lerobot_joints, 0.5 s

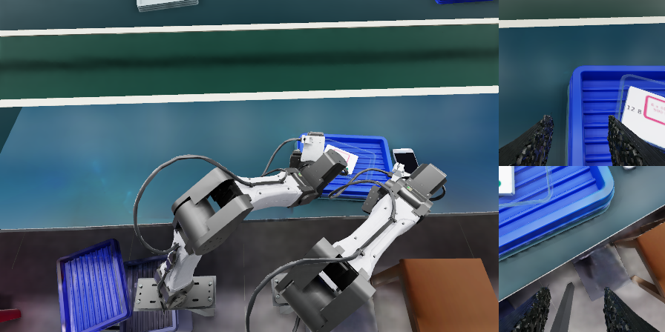R joints -52 65 48 -49 -8 -19, 177 -367 132, 36 -23 -91, -53 -85 1, 44. L joints -59 115 75 0 -43 -32, 359 -197 121, 86 -13 -49, -14 -99 3, 45. Camera -100 -16 846, 50 -1 -86, -3 -100 -1
{"right_j1.pos": -51.9, "right_j2.pos": 64.6, "right_j3.pos": 47.7, "right_j4.pos": -49.2, "right_j5.pos": -8.3, "right_j6.pos": -19.0, "right_grip.pos": 47, "left_j1.pos": -59.0, "left_j2.pos": 115.3, "left_j3.pos": 74.7, "left_j4.pos": -0.3, "left_j5.pos": -42.6, "left_j6.pos": -32.3, "left_grip.pos": 48}

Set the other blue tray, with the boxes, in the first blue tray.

{"right_j1.pos": -51.9, "right_j2.pos": 64.6, "right_j3.pos": 47.7, "right_j4.pos": -49.2, "right_j5.pos": -8.3, "right_j6.pos": -19.0, "right_grip.pos": 48, "left_j1.pos": -59.2, "left_j2.pos": 113.2, "left_j3.pos": 75.1, "left_j4.pos": -0.5, "left_j5.pos": -44.7, "left_j6.pos": -32.3, "left_grip.pos": 48}
